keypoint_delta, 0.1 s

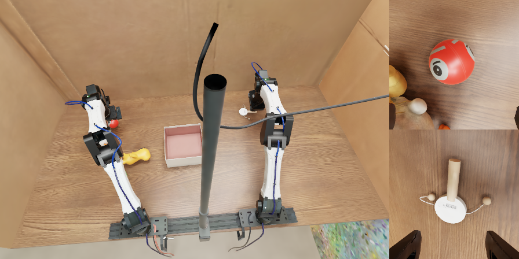R 303 883 738, -1 95 31, 7 31 -95, 52. L -457 878 655, -13 94 31, 96 4 27, 93. Camera 988, -1 83 55, 100 2 0

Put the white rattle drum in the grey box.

R502501503505500502503501502 L499500500500501502500500502
